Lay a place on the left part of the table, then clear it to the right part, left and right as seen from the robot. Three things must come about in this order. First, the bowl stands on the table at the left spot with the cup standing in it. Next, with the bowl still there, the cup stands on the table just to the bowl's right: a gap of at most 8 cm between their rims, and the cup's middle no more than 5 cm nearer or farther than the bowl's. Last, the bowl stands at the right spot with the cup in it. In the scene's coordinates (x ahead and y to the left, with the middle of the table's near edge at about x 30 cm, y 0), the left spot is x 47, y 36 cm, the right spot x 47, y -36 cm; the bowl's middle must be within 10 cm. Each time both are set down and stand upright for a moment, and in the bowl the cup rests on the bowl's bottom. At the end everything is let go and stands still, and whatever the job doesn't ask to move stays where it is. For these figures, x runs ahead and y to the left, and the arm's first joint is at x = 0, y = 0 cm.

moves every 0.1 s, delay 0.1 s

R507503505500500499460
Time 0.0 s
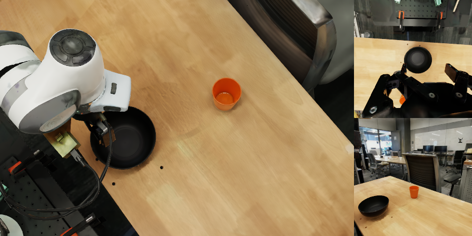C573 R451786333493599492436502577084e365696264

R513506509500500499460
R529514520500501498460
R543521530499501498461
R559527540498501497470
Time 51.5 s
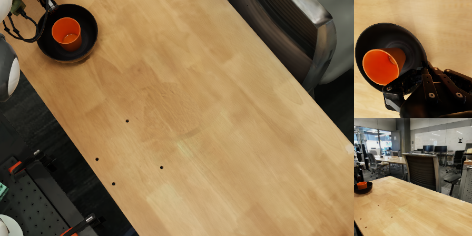C573 R411857435512598483440521577004e400728344

R500495499
R499489499
R500475497
R501462495
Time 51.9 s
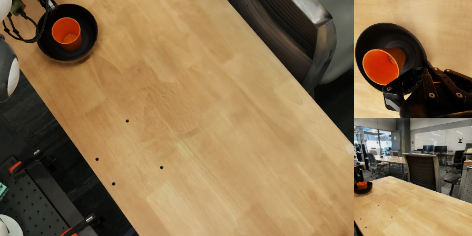C573 R411856436512598484440520578004e400727344

R503457491
R503457487
R501467484497500501497
R498478484496500502497
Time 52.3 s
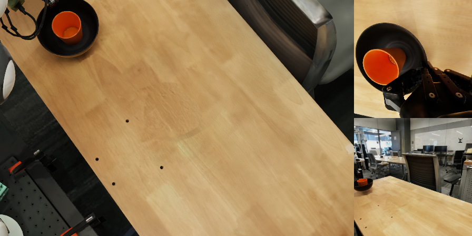C573 R413847436514598487441519579004e400723341

R496486486496500502497
R495490488496500503497
R495491490496500503497
R495491491496500503497
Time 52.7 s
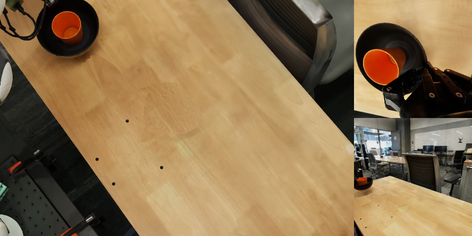C573 R413846435514598487441519579004e399721339

R496490493496499502497
R497492496
R499495499
hold
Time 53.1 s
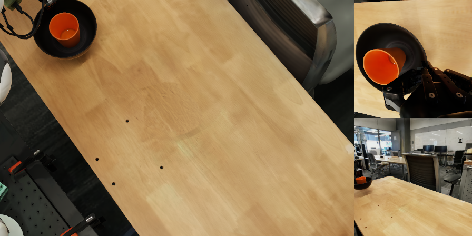C573 R412843432512598484441521578004e399720338

R501501502
R501502502
R501502503
R500502503
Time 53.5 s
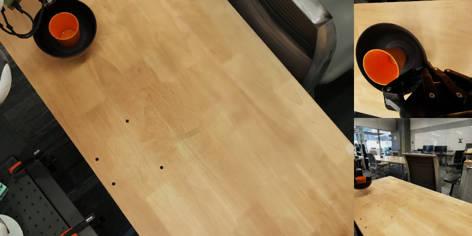C573 R412843432512598483440521577004e399720338

R500502503
R500502503
R500503503
R500503502
R500503502
R500502501
hold
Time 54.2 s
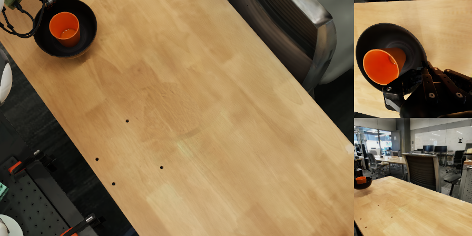C573 R412844433512598483440521578004e400720338

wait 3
R505499492
R511499485
R525499467
R539499449
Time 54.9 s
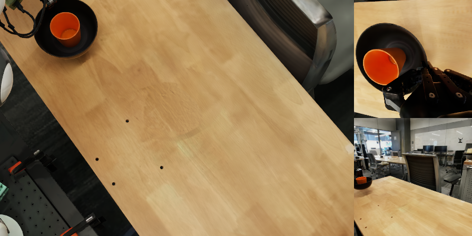C573 R414844431512598482440521577004e401719337

R551497432
R558494422
R559493415503500499497
R557492412504500499497
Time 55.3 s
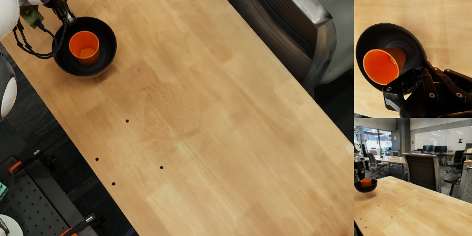C573 R430845414511597480441522577004e404713330

R554492412504499499497
R552492413504499499497
R551492414503499499497
R551493415503499499497
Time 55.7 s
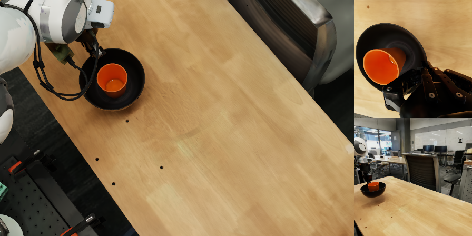C573 R448845391511598481441522578004e407706318

R551493417503498498497
R551494418504498498497
R551494419504498498497
R551494420503498498497
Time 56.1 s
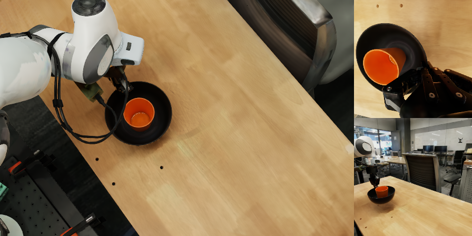C573 R466845368510598481441521578004e409702308

R551494421503498498497
R551494422503498497497
R551495424503498497497
R551495424503498497497
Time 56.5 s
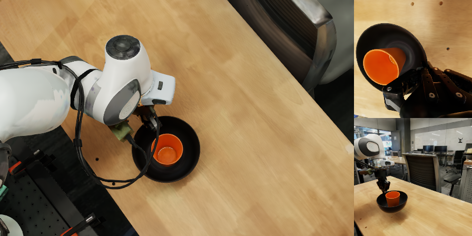C573 R483844344510598481442521578004e411700301

R550495425503498497497
R551496426503498497497
R551497428503498497497
R552498431502498498497
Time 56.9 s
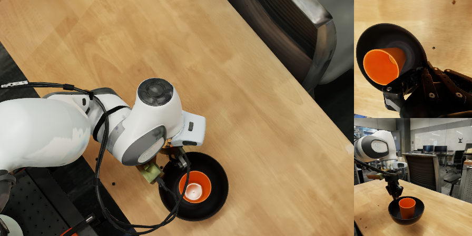C573 R500843320510598482441521578004e416700295

R551502438502498498497
R550506444502499498497
R543518456502499498497
R537528464502499498497
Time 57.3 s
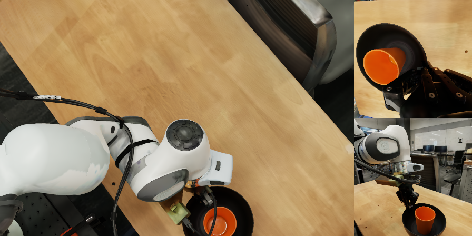C573 R513843301510598482441521578004e422702292

R527535478502499498497
R519538487502499498497
R513533495502499497497
R510526499502499497497
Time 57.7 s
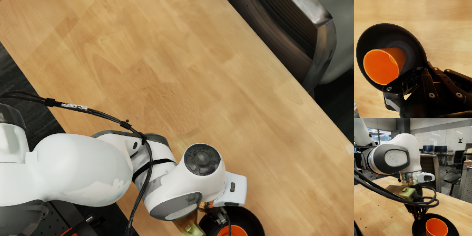C573 R518853294509598482440520578004e430707292

R508515500502500497497
R507506500502500497497
R504502500502500497524
R503503499502500497524
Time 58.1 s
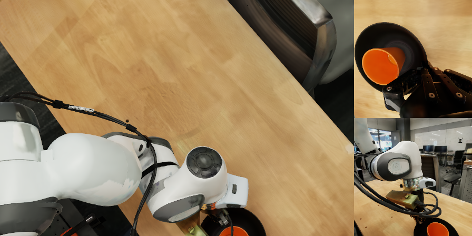C573 R520856295510598482440520577005e433710294

R502503499502500497522
R502503499502500498513
R500502498
R499501498
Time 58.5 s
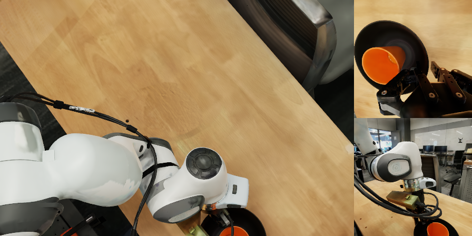C573 R521857294511598483440520578028e434710294

hold
R497500501
R497499501
R497499501
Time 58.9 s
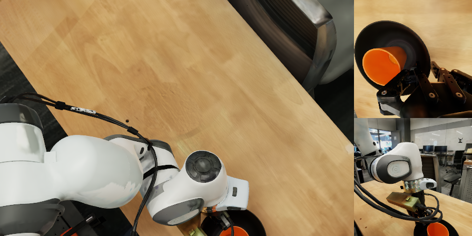C573 R521857294512598484440520578028e434710293

R498498501
R498498501
R498490503
R497481504
R494461507
R490443509
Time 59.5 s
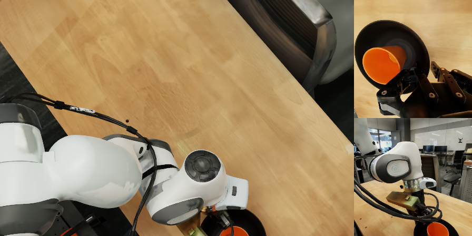C573 R521855295513598484440520578028e431708292

R485429510
R482421512
R481433510499501501540
R482448507499501502540
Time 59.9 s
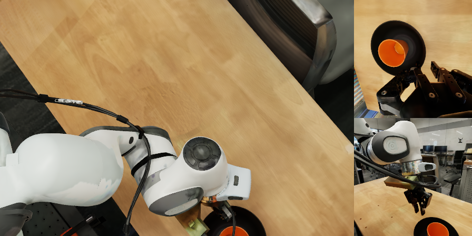C573 R520835299514598485440521578029e421702289

R485470502499501502540
R488487499499501502540
R491497498499501502536
R493500498499501502527
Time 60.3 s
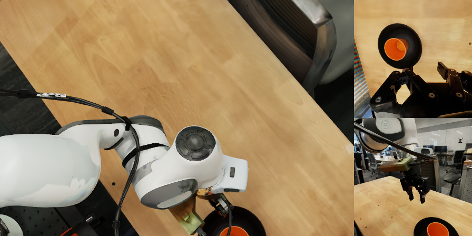C573 R518828300514598485440520578065e413698287

R495500499499501502518
R497498499499501502510
R497498499
R499497500
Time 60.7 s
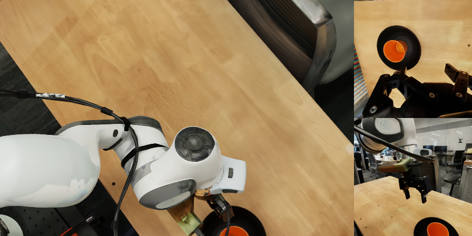C573 R516828299513598485440520578083e413698287

R500497500
R502497500
R502498500
R503499499
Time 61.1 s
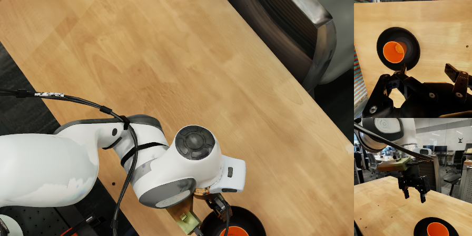C573 R516827299512598484440520578083e413697287

R502501499
hold
hold
hold
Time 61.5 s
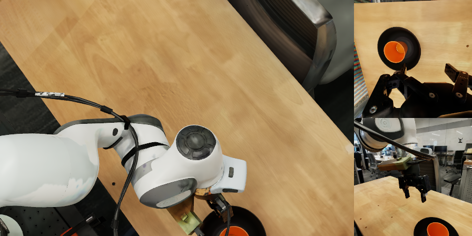C573 R516827299512598484440520578083e413697287

R501502501
R501502501
hold
hold
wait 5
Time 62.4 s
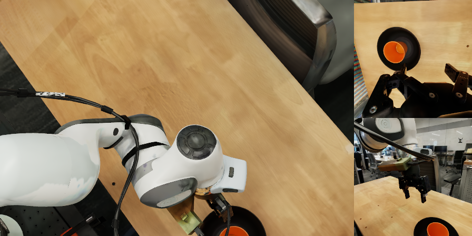C573 R516828299512598484441520578083e413698287

hold
hold
hold
hold
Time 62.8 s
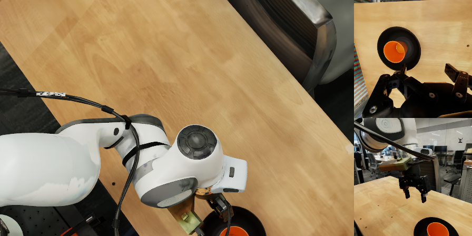C573 R516828299512598484441520578083e413698287

hold
hold
hold
hold
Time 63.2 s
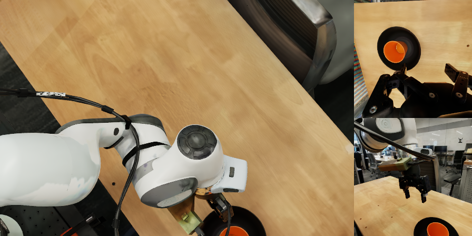C573 R516828299512598484441520578083e413698287

hold
hold
hold
hold
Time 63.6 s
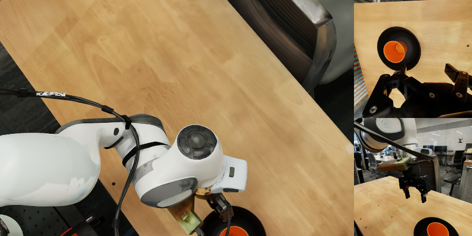C573 R516828299512598484441520578083e413698287

done
